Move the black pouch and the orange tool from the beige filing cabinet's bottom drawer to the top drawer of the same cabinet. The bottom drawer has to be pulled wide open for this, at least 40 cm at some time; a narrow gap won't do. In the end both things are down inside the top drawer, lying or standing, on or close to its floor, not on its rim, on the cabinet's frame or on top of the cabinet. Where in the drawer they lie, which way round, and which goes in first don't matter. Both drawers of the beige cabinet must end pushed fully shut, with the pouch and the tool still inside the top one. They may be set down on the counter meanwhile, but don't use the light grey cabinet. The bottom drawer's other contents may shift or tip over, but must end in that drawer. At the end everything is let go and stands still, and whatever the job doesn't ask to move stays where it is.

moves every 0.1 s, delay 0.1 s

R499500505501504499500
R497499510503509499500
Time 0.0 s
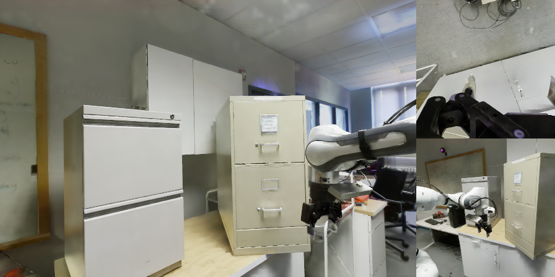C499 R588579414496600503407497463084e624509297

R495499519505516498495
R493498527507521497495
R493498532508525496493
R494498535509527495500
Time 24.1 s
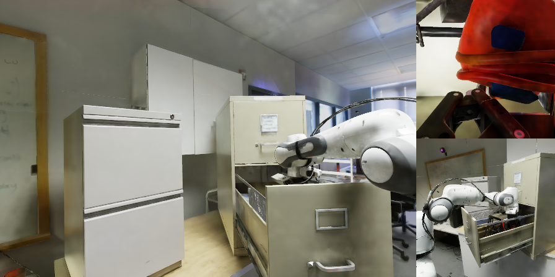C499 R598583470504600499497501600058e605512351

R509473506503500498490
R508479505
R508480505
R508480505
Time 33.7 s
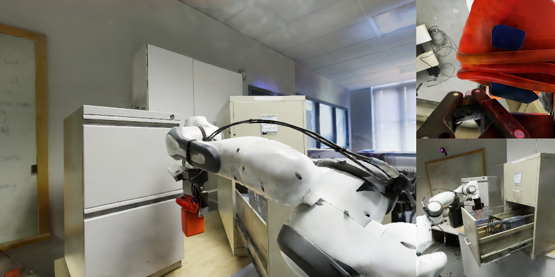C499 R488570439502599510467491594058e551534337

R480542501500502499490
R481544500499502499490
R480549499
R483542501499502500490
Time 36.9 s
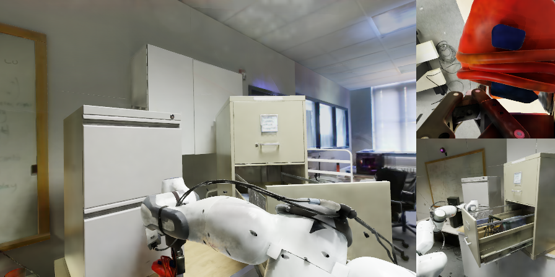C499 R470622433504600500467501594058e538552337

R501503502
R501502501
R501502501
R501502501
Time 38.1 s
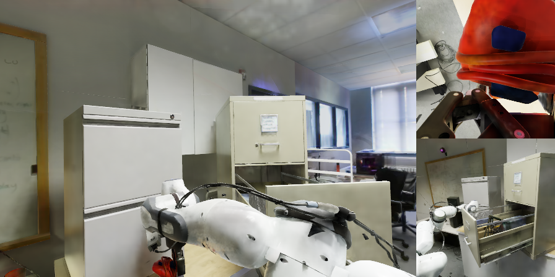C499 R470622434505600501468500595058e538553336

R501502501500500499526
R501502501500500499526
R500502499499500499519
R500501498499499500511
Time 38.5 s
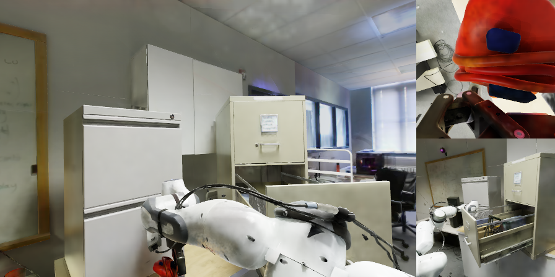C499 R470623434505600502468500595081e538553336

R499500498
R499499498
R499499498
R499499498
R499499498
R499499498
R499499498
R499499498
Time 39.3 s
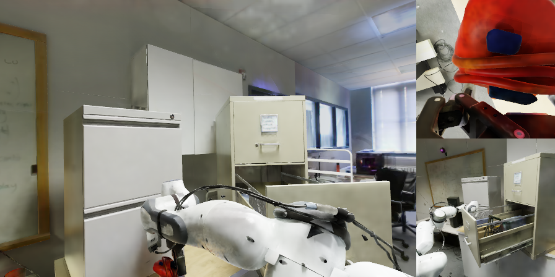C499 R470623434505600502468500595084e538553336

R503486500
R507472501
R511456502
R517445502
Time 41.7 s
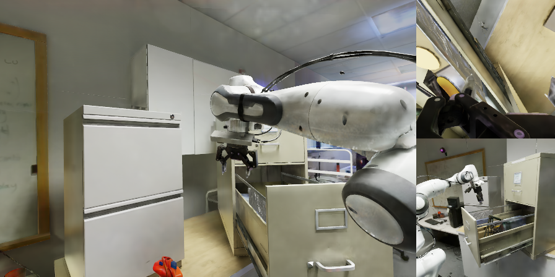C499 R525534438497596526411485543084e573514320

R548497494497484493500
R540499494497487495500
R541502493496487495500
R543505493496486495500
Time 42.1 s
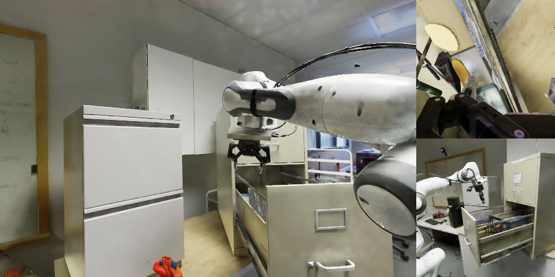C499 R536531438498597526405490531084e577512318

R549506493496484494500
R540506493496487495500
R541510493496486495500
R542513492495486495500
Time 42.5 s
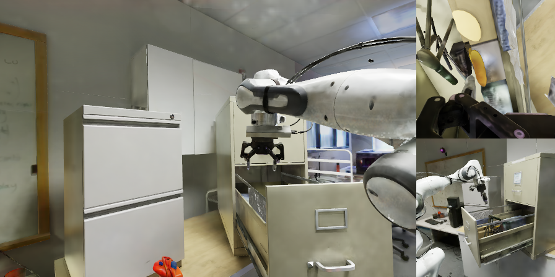C499 R548530438499597524402494519084e580511317

R548514492495484495500
R540513492495487496500
R540515492495488497493
R537517491495488497493
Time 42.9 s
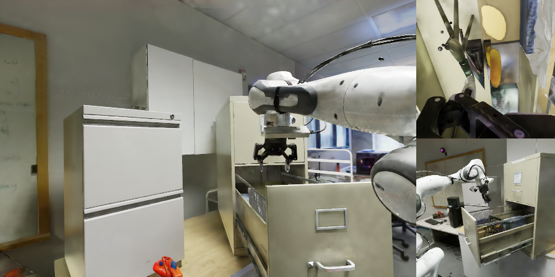C499 R560532438499598521400498506083e582510315

R537518491495488497495
R534517491495490497500
R527514491496492497500
R522513491497493497500
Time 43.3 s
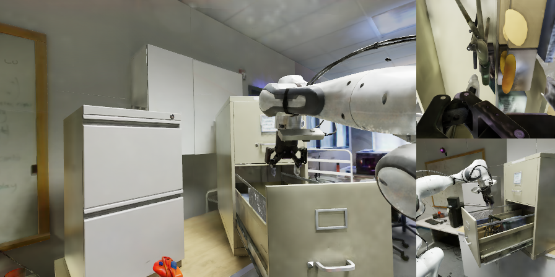C499 R571536438498598517400499496077e584509315

R518511491497494497500
R517510492497494498500
R516509492498495498500
R516509493498495498500
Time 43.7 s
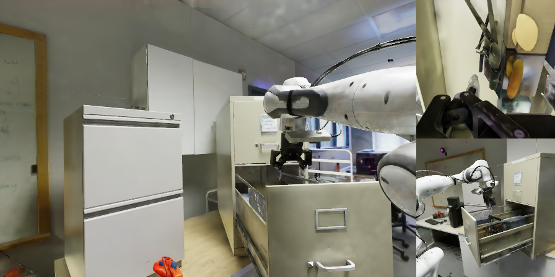C499 R574537437498599516400500492077e585509314

R515509493498496498500
R515509493498496498500
R513508493498496498500
R510507493498497498500
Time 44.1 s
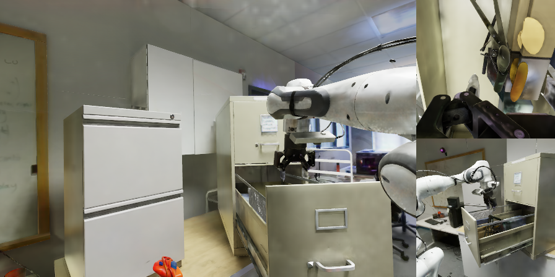C499 R577538437498599515401500489077e585509314

R508506494499498498500
R506505494
R506505494
R507504494
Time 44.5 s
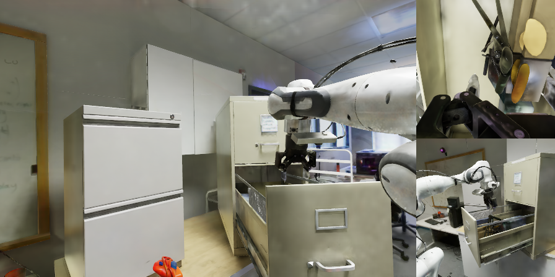C499 R577539437498599514401500487077e585509314

R506504495
R504503497
R502501498
R500500500
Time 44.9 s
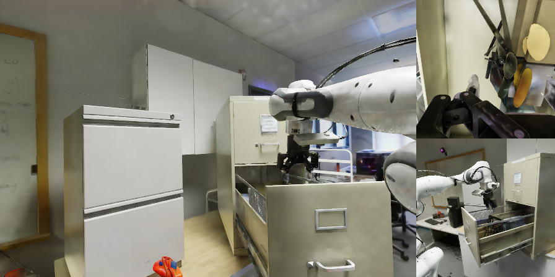C499 R579540435499599513401501486077e586509313

hold
hold
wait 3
R499510500
R499521499500499501500
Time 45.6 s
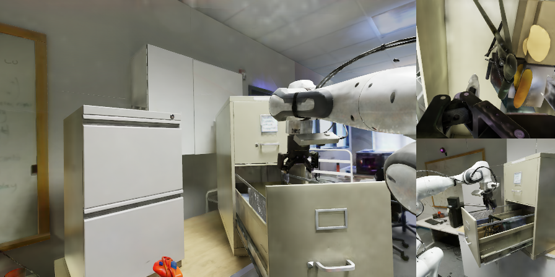C499 R579540435500599513401501486077e585509312

R498530498
R497535497
R496534497
R496532497
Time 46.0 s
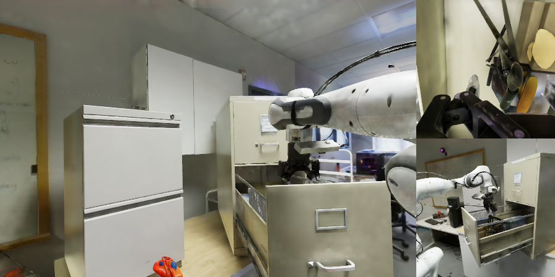C499 R580549435501599512401503485077e584509310

R496529498502500503500
R496528499502500503500
R495519499502500503500
R495511499501500503500
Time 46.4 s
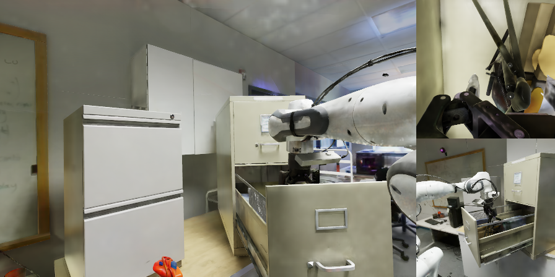C499 R580557434501599513401503485077e582510308

R495504500501500503500
R494501501501500503500
R494501502501501504460
R494501502501501504460
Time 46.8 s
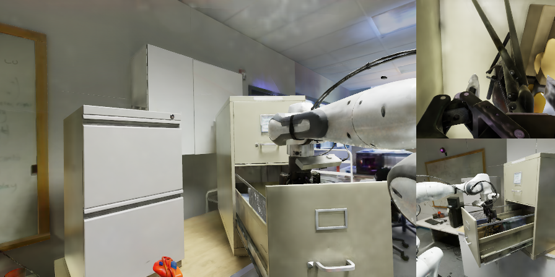C499 R580558434501599513401503485074e582511307

R496501501501501503460
R498500501501500502460
R500500500501500501460
R501499500500500500460
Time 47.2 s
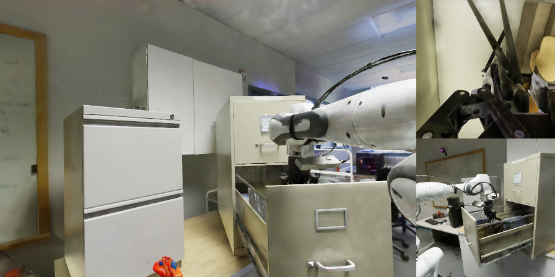C499 R578559434498599514401500485039e582511307

R501500500500500500461
R501500500500500500468
R501500500500500500468
R501500500500500500468
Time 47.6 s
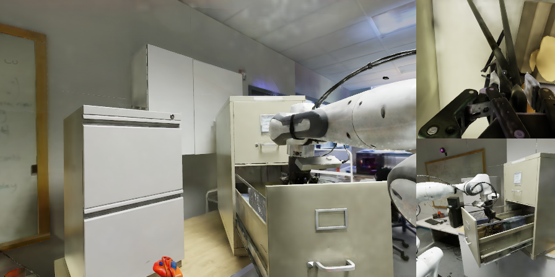C499 R579559434498599514401500485033e581511307

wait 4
R503498500500503500490
R505495499500506500490
R508495498500510500490
R508494497500513500490
R510494495499518500490
R512494494499522500490
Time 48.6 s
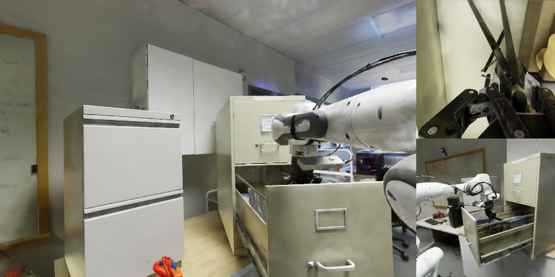C499 R582558434499599514400500492033e580511307

R514494492499525500490
R515495490499527500490
R515495487499527500490
R515496485498527500490
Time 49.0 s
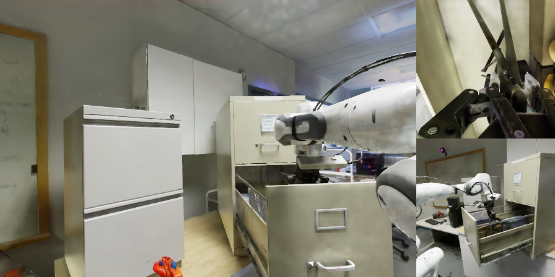C499 R588558433503599515401500516033e577513306

R514496484498526500490
R512496485498524500490
R509496487499521500490
R507496488499518500490
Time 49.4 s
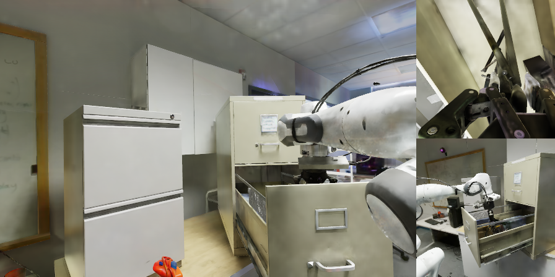C499 R593558431506599514406501535033e573514305

R505497489499516501490
R504497490499513501490
R503498490499512501490
R503500489498512501490
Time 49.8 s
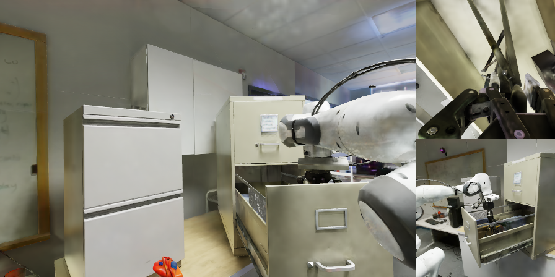C499 R595558430508599514411500546033e571516305

R502501490498511501490
R500501491498509501490
R498501492498507501490
R496501492497505502490
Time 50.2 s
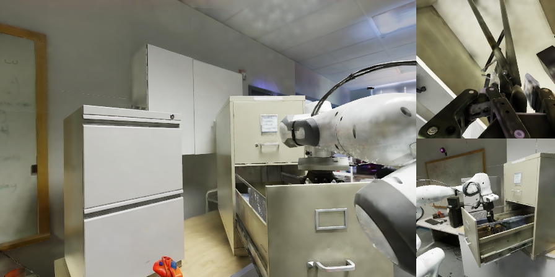C499 R597558429509599514414501552033e570517304

R496501492497505502490
R496501493497504502490
R496500494498503501490
R497499497
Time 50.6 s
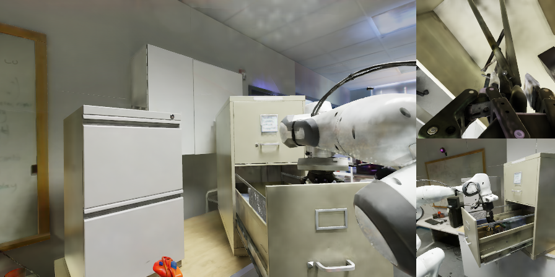C499 R597559428509599512416501554033e569517304

R497499498
R497499499
R498499500
R498499500
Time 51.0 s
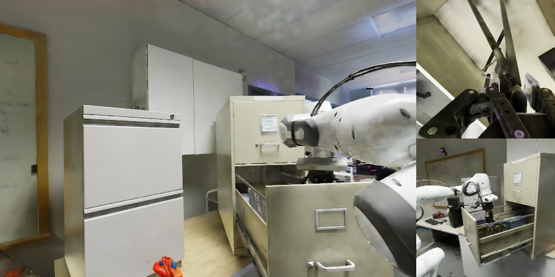C499 R597559427509599512417501555033e569517304

R498499500
R498499500
hold
hold
hold
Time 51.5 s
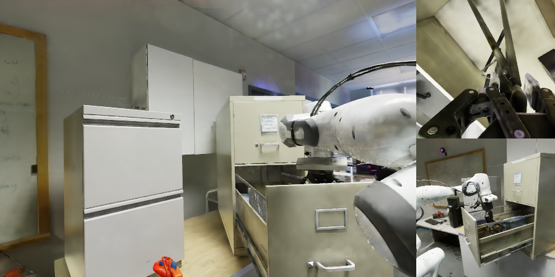C499 R596559426508599511417501555033e569517304

R500499502
R501499502
R501499502
R501499502
R501499502500500500533
R501499502500500500533
R501499502500500500533
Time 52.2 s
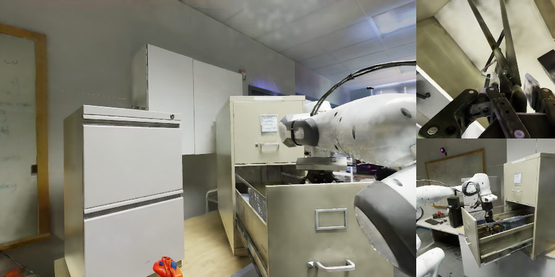C499 R596558426508599511416501555040e569517304

R501500501500500500525
R502501500500501500517
R502501500500501500509
hold
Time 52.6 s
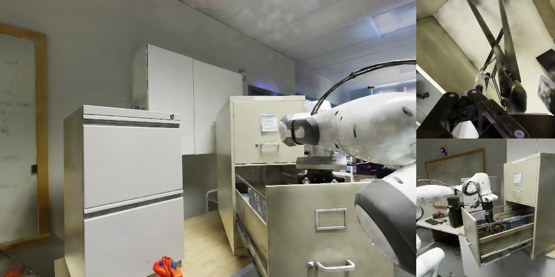C499 R596558427508599511416500555065e570517304

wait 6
R501488499
R501475499
R500460500
R499451501
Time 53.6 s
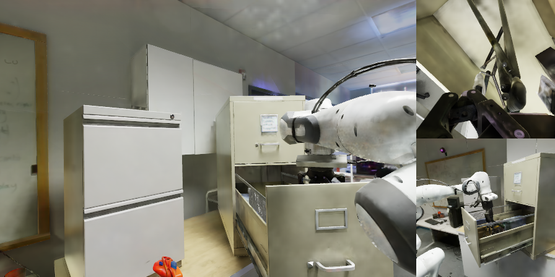C499 R596554427507599512417499556066e570516305

R495454508499506501500
R490461516498511503500
R484475525497518505506
R478485532497521506506
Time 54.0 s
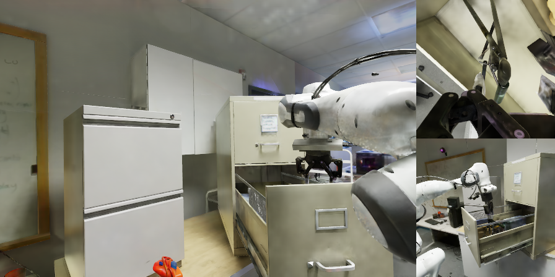C499 R594543429507599513421498562066e572515309

R474491536497524507508
R471492537497525507500
R469491536497525508506
R468490535497525509500
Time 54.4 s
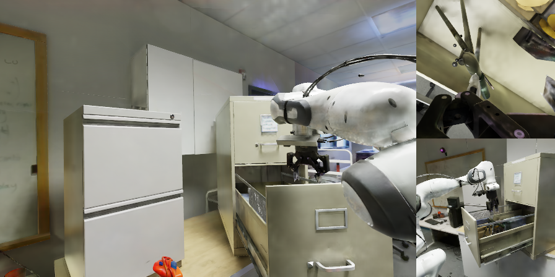C499 R589541439505599510440495580076e576513320

R468490535497525509506
R468490534497525509500
R469503530496525509505
R471516526495525509500
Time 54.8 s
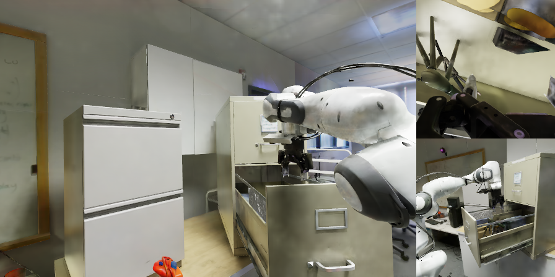C499 R581540451501600507467493594082e580512333

R477530516494520508500
R483538508494515505500
R487539503495511503500
R489539502496508502500
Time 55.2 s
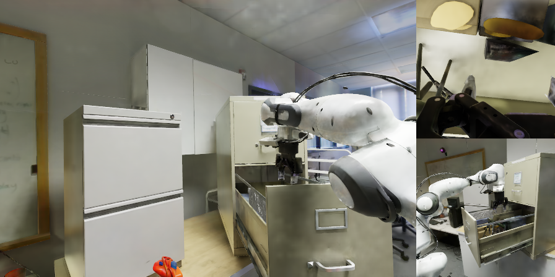C499 R578546455495600503483496599084e582513339

R490535504498506501500
R491532504499504501500
R491529504499504501500
R491526503500503501500
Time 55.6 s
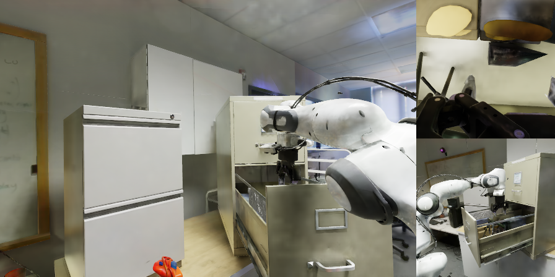C499 R577553455494600500490499599084e580514339

R492524504500503501500
R493523503
R493522503500503501500
R493522503
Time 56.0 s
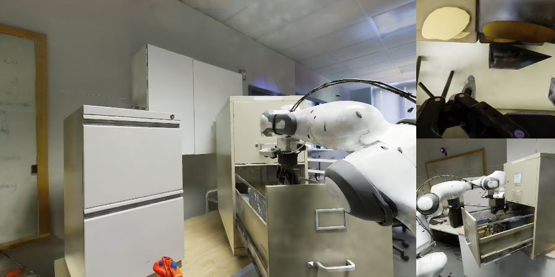C499 R577557455494600500491500600084e579514339

R493519503
R494516503
R494514503
R494512503
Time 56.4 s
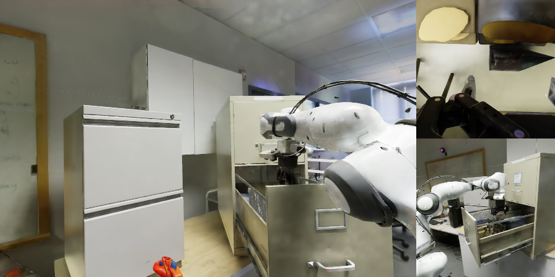C499 R576559455493600499493500600084e578514338

R495510502
R497507501
R499504501
hold
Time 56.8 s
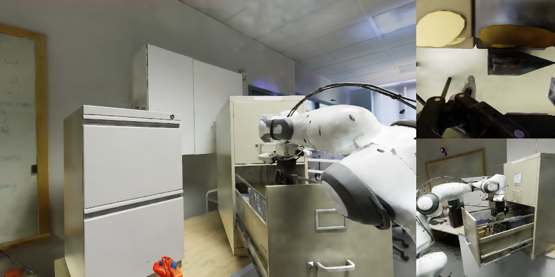C499 R575562455493600500493500600084e577515338

hold
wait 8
R499510500499500500500
R499521501
R499532502498501499500
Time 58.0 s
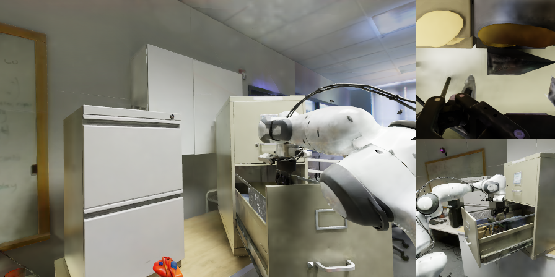C499 R575563455493600500494500600084e576515338

R500540502498502499500
R501543502498502498500
R502543503498502498500
R502539502499501497500
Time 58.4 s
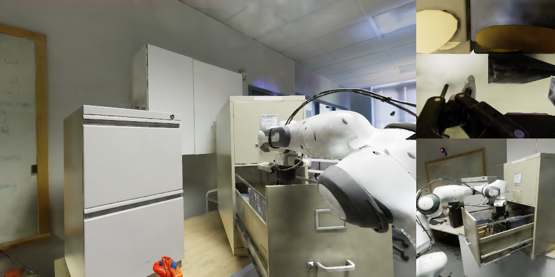C499 R574573456493600498495502600084e575516338

R503536503
R504533503
R504532502
R504531502
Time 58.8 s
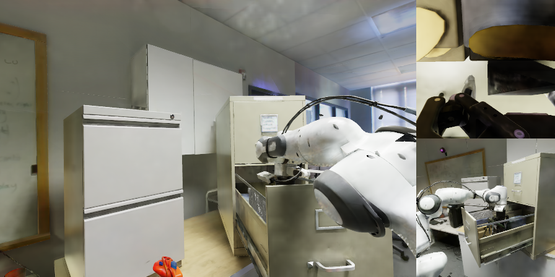C499 R574582456493600497497503600084e573517338

R504530501
R504527501
R504524501
R504517501
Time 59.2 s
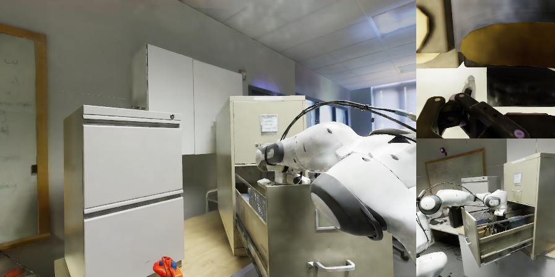C499 R574590456494600497497503600084e571518338

R504511501
R504506502
R504504502
R503504502500499499460
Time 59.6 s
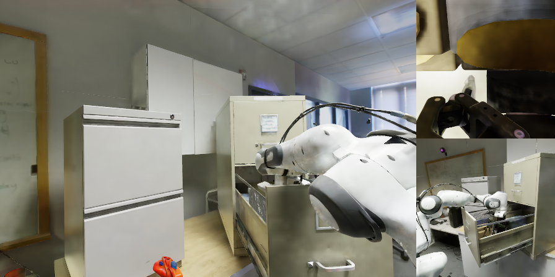C499 R574592456494600497497503600084e570519338

R503503501500500499460
R502502501500500499460
R502501501500500500460
R501500501500500500460
